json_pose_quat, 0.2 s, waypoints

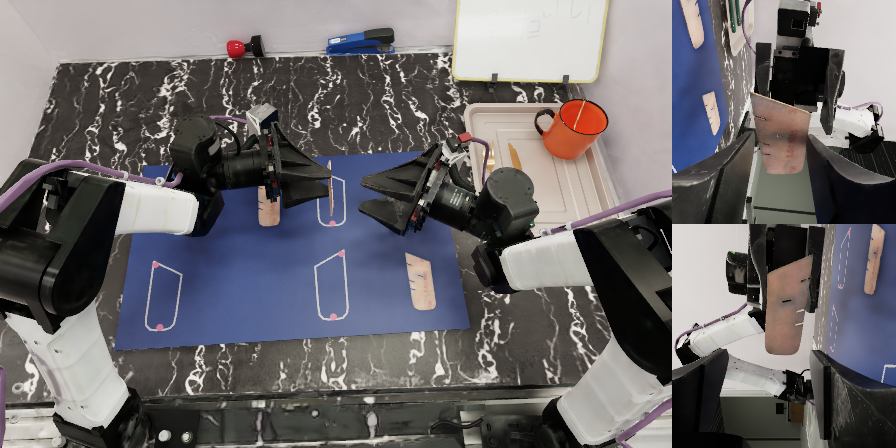R 330 -42 147, 46 89 -1, -1 0 -100, 67. L 361 32 135, 20 -98 -8, 9 -6 99, 39. Camera 2 -1 702, 44 2 -90, 2 -100 -1
{"right": {"position": [0.330, -0.042, 0.147], "rotation": [0.686, -0.689, 0.171, -0.161], "gripper": 0.067}, "left": {"position": [0.361, 0.032, 0.135], "rotation": [0.678, 0.727, 0.101, 0.043], "gripper": 0.039}}

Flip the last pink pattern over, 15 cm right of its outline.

{"right": {"rotation": [0.684, -0.690, 0.172, -0.159], "gripper": 0.068}, "left": {"position": [0.362, 0.022, 0.150], "rotation": [0.698, 0.710, 0.073, 0.058], "gripper": 0.035}}
